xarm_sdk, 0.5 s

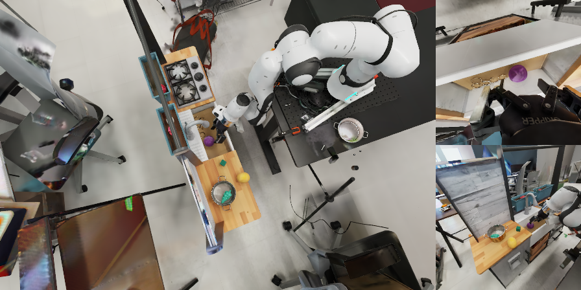R 662 4 -21, 49 17 -86, 9 97 24, 89. Camera 733 306 1244, -6 -19 -98, -96 29 0
arm.set_servo_cartesian([662.5, 3.5, -21.4, 164.4, 27.0, 167.3])
arm.set_gripper_position(850)

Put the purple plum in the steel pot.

arm.set_servo_cartesian([686.2, 9.9, -61.9, 163.8, 27.4, 167.0])
